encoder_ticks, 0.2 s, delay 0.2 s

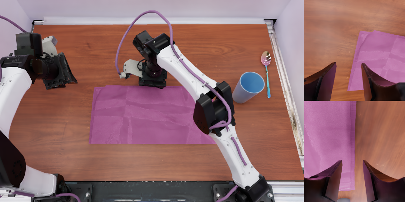R joints 36 147 140 -77 -2 -54, 414 -28 49, 4 10 -99, 100 0 4, 36. L joints 4 95 75 -44 10 -12, 373 300 135, 45 -14 -88, 19 -95 24, 41. Camera 1 2 851, 38 0 -92, 0 -100 0
2456,3725,3641,1174,2020,1431,36,2098,3123,2899,1551,2165,1915,41

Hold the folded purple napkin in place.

2454,3725,3635,1177,2017,1428,36,1927,3204,2838,1678,2066,2073,36
